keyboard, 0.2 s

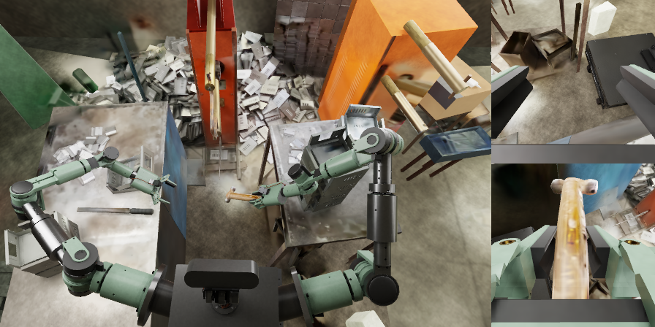R 48 1197 494, -56 80 20, 34 0 94, 28. L -335 1272 541, 75 64 -19, -21 -3 -98, 75. Camera 1385, 1 87 49, 100 -1 0

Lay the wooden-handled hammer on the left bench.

R> x28 L> d106 r25 w8 e3 l5
